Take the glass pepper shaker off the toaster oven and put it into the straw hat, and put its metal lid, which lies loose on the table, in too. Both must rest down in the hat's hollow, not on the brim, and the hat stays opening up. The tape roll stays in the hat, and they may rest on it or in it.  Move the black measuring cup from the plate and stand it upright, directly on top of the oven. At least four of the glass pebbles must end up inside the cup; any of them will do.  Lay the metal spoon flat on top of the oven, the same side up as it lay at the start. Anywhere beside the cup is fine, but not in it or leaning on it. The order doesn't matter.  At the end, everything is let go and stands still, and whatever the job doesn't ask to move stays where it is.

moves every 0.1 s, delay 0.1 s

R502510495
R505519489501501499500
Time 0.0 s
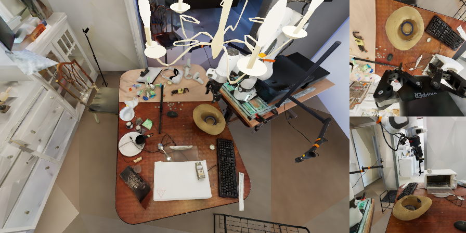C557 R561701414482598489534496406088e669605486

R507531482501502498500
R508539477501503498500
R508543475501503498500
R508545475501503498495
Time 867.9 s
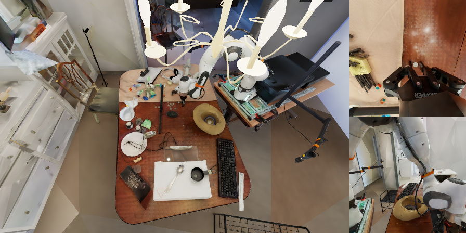C557 R522799478500600500509500400030e592644481

R502499500500500500473
R502499501500500500483
R502499501500500500484
R502499501500500500485
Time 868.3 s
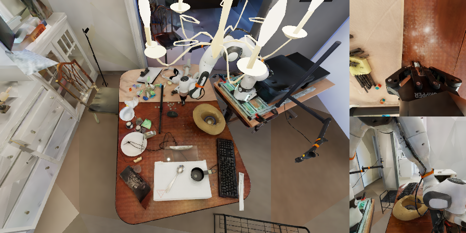C557 R522799478500600500509500400016e592644481

R502499501500500500485
hold
hold
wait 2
R499487499500498501490
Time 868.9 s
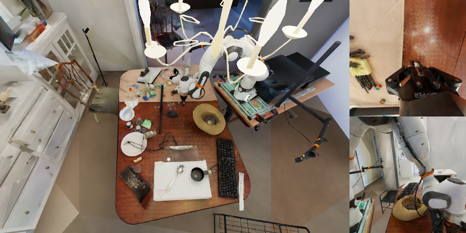C557 R523799478500600500509500400016e593643481

R499475499499497502490
R500456491499494503490
R502440483498492504490
R505443471498491504490
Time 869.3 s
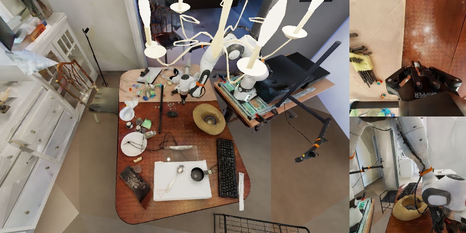C557 R522793477498600499512499401016e595639481

R510452464498492503490
R513463460498492502490
R512477470499494501490
R510484468500494501490
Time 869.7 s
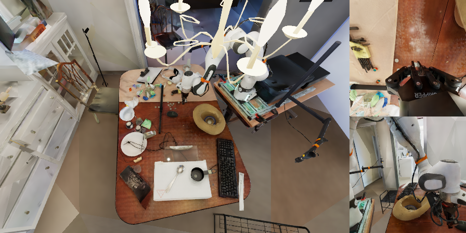C557 R522779466493600495520497402016e603629480

R508487466500494501490
R506486459499494502490
R504488465500495502490
R503487464499496503490
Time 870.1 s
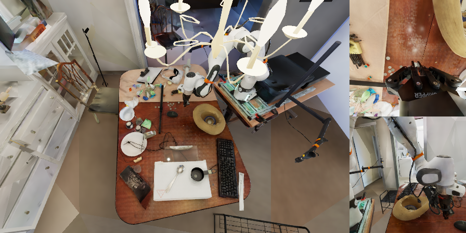C557 R525775456492599493527496404016e607626478

R503486463499496504490
R503485458499496504490
R503487465499497503490
R503486463499497503490
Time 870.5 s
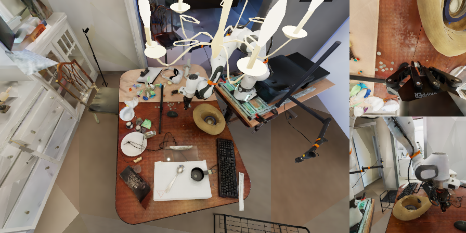C557 R527771443489599490534495406016e609624474

R502485462499497503490
R502484458499496504490
R502487465500497503490
R502487463500497503490
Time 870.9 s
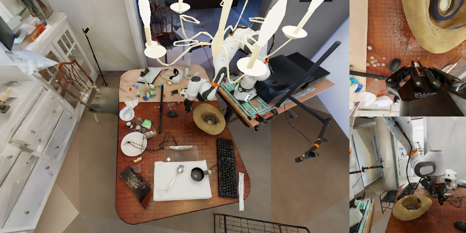C557 R528768433487598488539494408016e611623472

R502487461500497503490
R502485457499496504490
R500487464499497504490
R499487462499496504490
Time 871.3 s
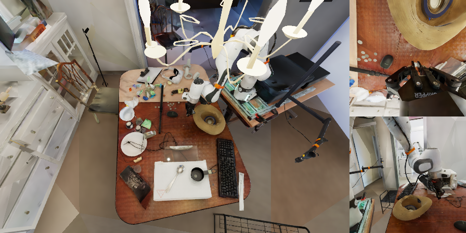C557 R530764422485598486544494410016e614622469

R498486461499496504490
R498485456499496504490
R497488462500497503490
R497487460500497503490
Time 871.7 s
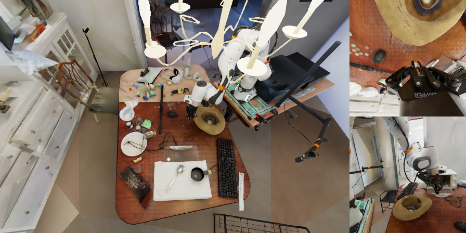C557 R532760411482597483549494413016e616621466

R497487458499496503490
R497485455499496504490
R497488462500497503490
R497488460500497503490
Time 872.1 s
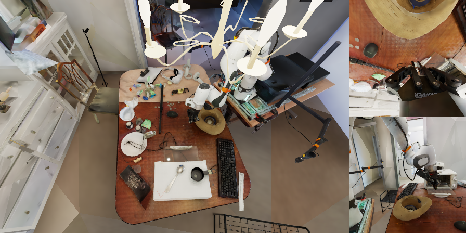C557 R533756399480596480554494416016e617621463

R497488458499496503490
R497487454499495503490
R496490462500497503490
R497491460500497503490
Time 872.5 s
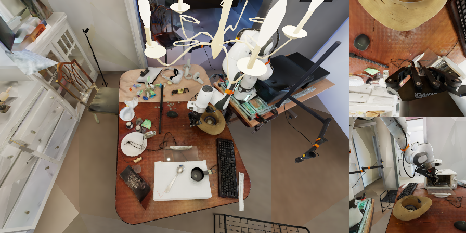C557 R534752388478595477559494419016e619621460

R497492457500496503490
R496491453500496503490
R495495460500497502490
R495495459500497502490
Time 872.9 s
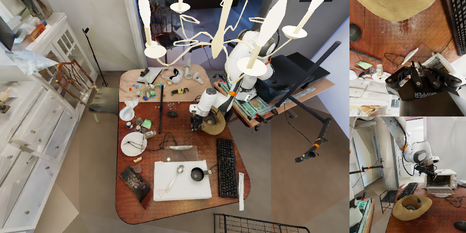C557 R536747376476593474563495423016e620622458

R495495457500496502490
R495494452500496502490
R495496459501497502490
R496496457501497502490
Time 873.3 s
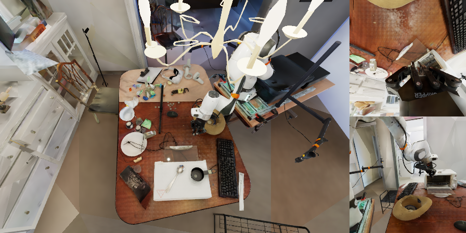C557 R537744365475592471568495427016e620623455

R496495455501496502490
R496494451500496503490
R495496459500497502490
R495496458501497502490
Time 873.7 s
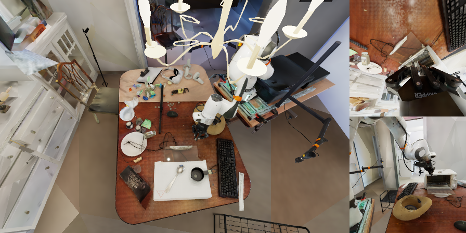C557 R539740354474591467572496431016e620625451

R495496456501496503490
R496494450500496503490
R496497457500497502490
R496497456501497502490
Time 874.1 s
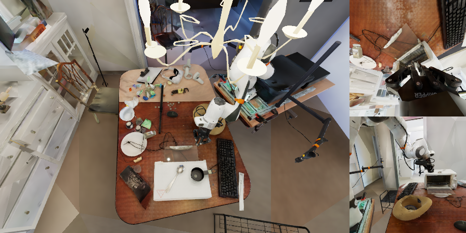C557 R540736342473590464576497435016e620627447

R495496454501497503490
R496494450500496504490
R496497457500497503490
R496498456500497503490
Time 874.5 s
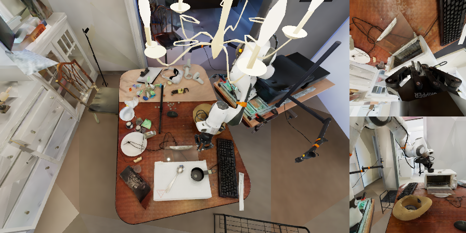C557 R541732331473588461580498440016e619630443

R496497454501497503490
R496495450501496503490
R496497457501497503490
R494502454500496503490
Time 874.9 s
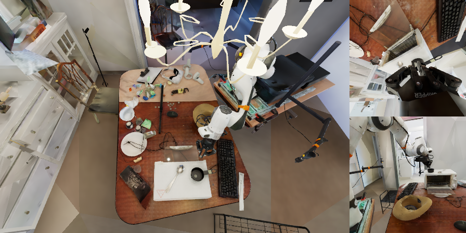C557 R543728320473587459583499444016e619634439

R492507452500496503490
R491510458501497503490
R488521463501498503490
R486528469
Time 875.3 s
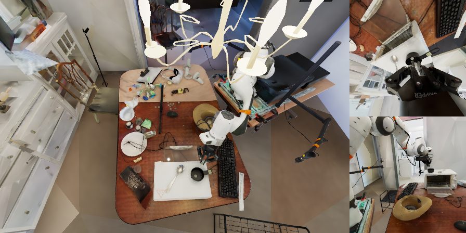C557 R543727309473586456585500447016e618640434

R484532474
R484531477503500502490
R486525481503500502490
R487521483503500502490
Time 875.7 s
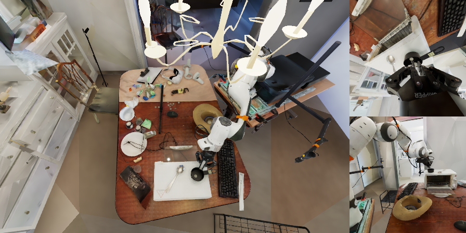C557 R541734303473585456585499447016e616648429

R489518486502500502490
R490517488502500503490
R492517489503500502490
R492517490503500502490
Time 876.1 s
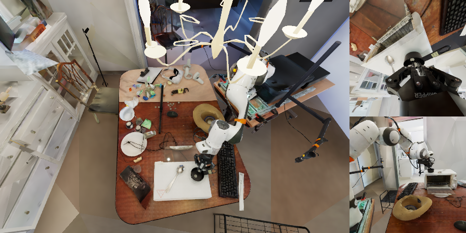C557 R539737301473585455585499447016e614654427

R493517490503500502490
R493516491503500503490
R494514492503500503490
R495511494503500503490
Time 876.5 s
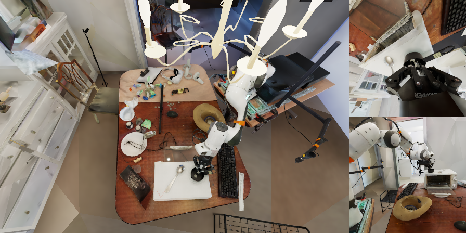C557 R538739299473585455585499447016e614657426

R495509495503500502490
R496508496503500502490
R496509497503500502490
R496507496502500502490
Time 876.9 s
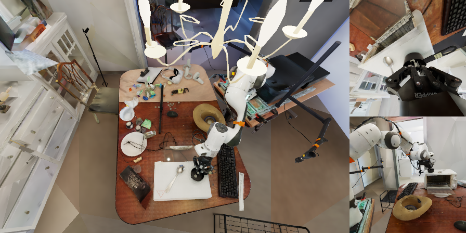C557 R538741299473586456585500448016e614659425

R496504496
R497500497
R497498499
R499497500
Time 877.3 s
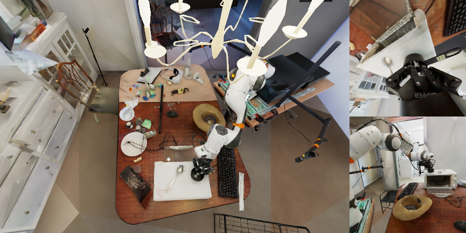C557 R537743298472586457586502448016e614661424

R500498501
R501499502
R501500502
R501500502
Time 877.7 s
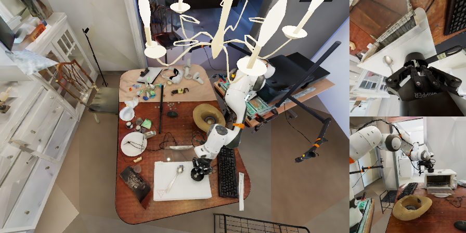C557 R537742297472586457585502448016e614662424

R501500502
R501500502
R501500502
R501500502
R502500502
R502500502
R501500502500500500514
R501500502500500500512
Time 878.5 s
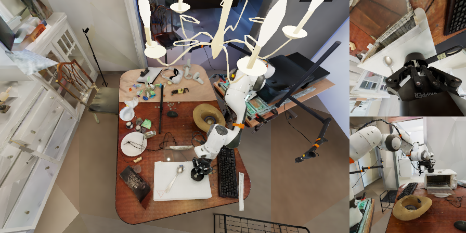C557 R537742297472586457585502447016e614662424

R501499501500500500512
R501498501
R500498501
R500498501
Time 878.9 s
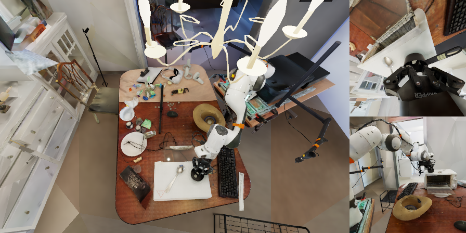C557 R537743298472586457585502447028e614662424

hold
hold
hold
hold
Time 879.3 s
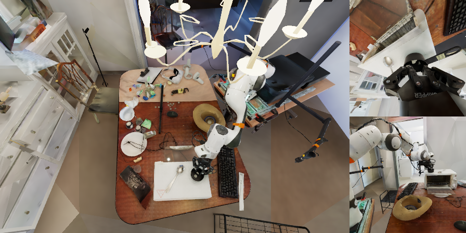C557 R537742298472586458585502447028e614661424

hold
R503490503
R506481508
R511467517501501500500
R515456524502501499500
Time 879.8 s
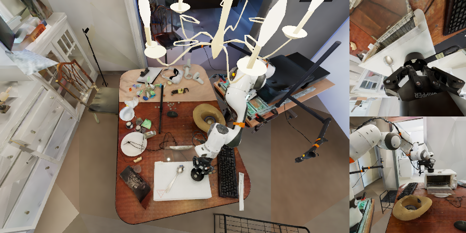C557 R537740299472586457585502447028e614658425

R513462534503501498500
R510473542504501497500
R505493549505501496500
R502507552505501495500
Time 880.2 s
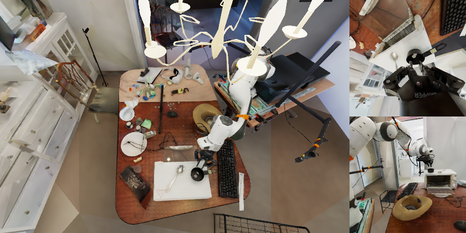C557 R538729306471586459584503446028e616646431

R500515550505500495500
R499516547504499495500
R498514544503498495500
R498511542502498495500
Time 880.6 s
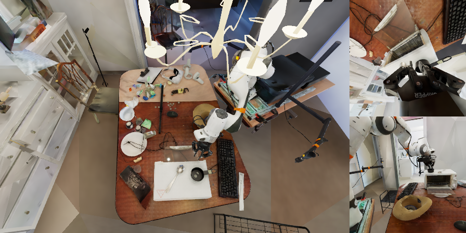C557 R536733323473590466582504444028e616638437

R501506529500498496500
R500505528500498497500
R500506530500498497500
R498508534501498496500
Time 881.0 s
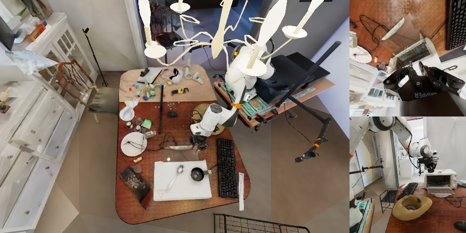C557 R534737335475592469582503443028e614635443

R499505526500498497500
R497504527500498497500
R497505528500498497500
R495507533500499496500
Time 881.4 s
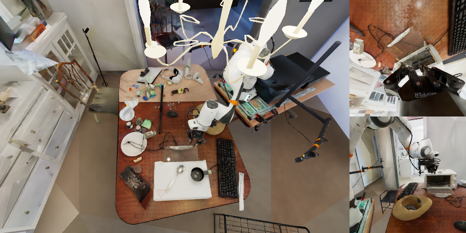C557 R532740346477593472582503442028e614632447

R496504524500498497500
R495504525500498497500
R495505526500498497500
R494507531500499497500
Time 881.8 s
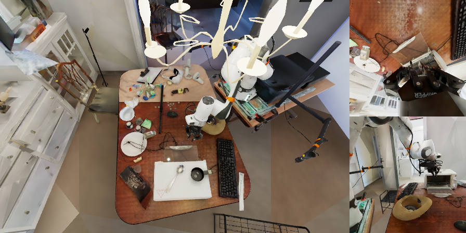C557 R529744358479594475581503442028e613630451

R495504522499499497500
R494504524499498497500
R494504525499498497500
R493506530500498497500
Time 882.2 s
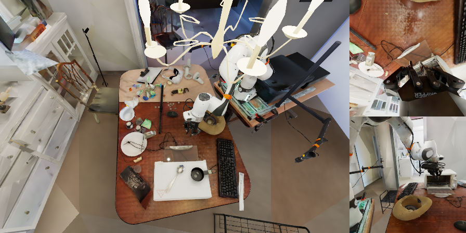C557 R527747369481596477581502441028e612629455

R494503521
R493504523499499498500
R493504524500499497500
R491506529500499497500
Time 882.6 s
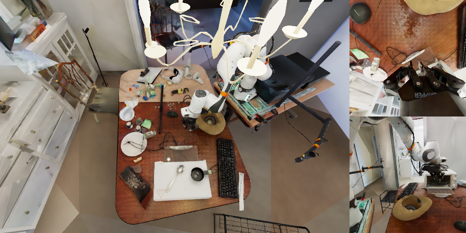C557 R525751380483597480580502440028e611628459

R492503521
R491504524500498497500
R491505525500498497500
R490506530500498497500
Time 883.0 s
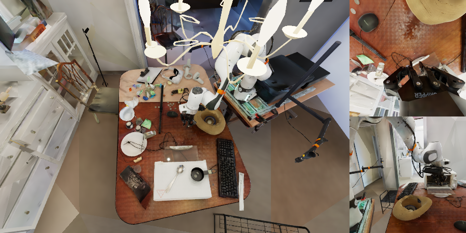C557 R522754392485597483579502439028e610628462

R492503522500498497500
R491504524500499497500
R491505526500499497500
R490507531501499496500
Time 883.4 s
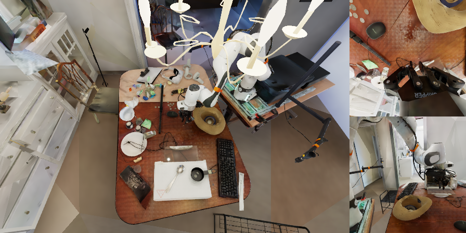C557 R520757401486598485579502439028e608628465

R491504523501498497500
R489505525501498497500
R488506526501498497500
R487508531501499496500
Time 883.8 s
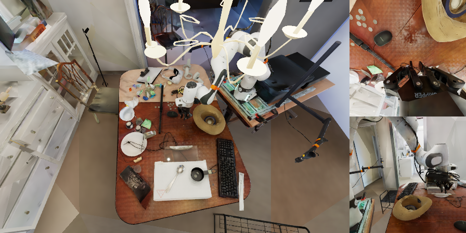C557 R518760412488599488579502438028e607628468

R488506523500499497500
R487508524500499497504
R486510525500499497500
R485513530501498496500
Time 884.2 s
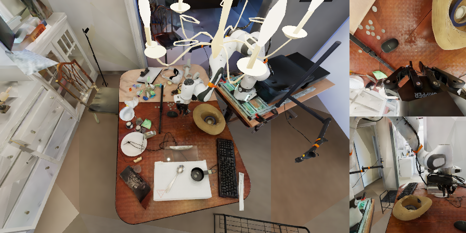C557 R516762423490599491578502437031e606628471

R486511521500498497500
R484512523500498497500
R482513524500498497500
R480514529501499497500
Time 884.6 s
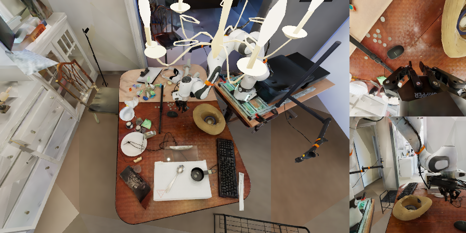C557 R515765434493600494577502436032e605629474

R481511521500498497500
R479512523500498497500
R477513525500498497500
R475515530501498497500
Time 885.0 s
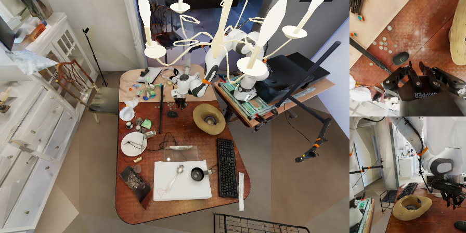C557 R514768445495600496576501436032e603630477

R477513522500498498500
R477515523501498498500
R476517525501498497500
R475518530502498497500
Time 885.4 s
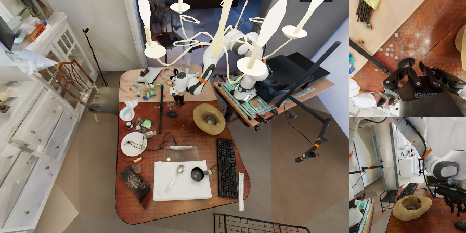C557 R511772456497600498576501434032e601632480

R476515521501497498500
R478521515500497498500
R480525509500497499500
R481527506500497499500
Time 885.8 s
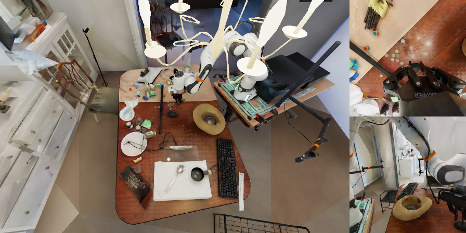C557 R509776465499600500575501434032e598635482

R481527504500497499500
R480522502499497500500
R480520499499497501500
R480517497499497501500
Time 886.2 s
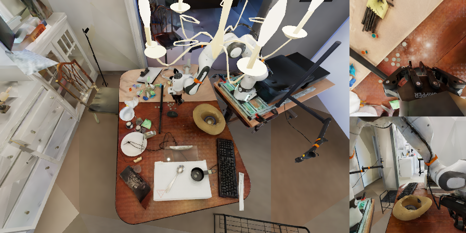C557 R509782468502600501575500434032e595639482

R480516495499497502500
R480515494499497502500
R481515494499497502500
R482515495499497502500
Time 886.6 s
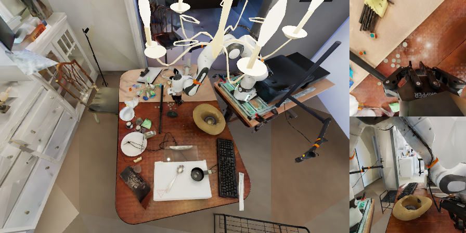C557 R509785468502600501575499434032e593641482

R482514495499497502500
R482511495499497502500
R482508494499497502500
R481506494499497502500
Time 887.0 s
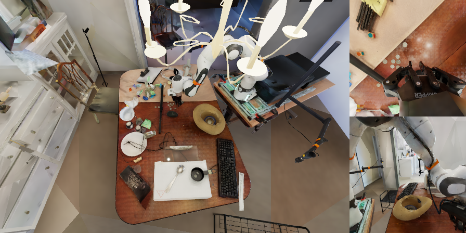C557 R509788468502600501575499434032e592643482

R482505494499497502500
R483505494499497502500
R487504495
R491501496
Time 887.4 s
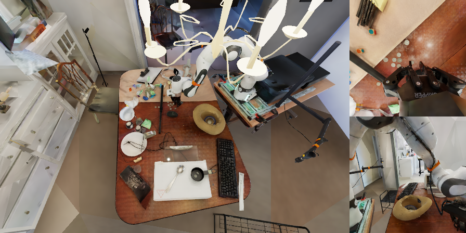C557 R506789468501600501576500435032e591645482

R495499497
R498498499
R501497500
R503498500
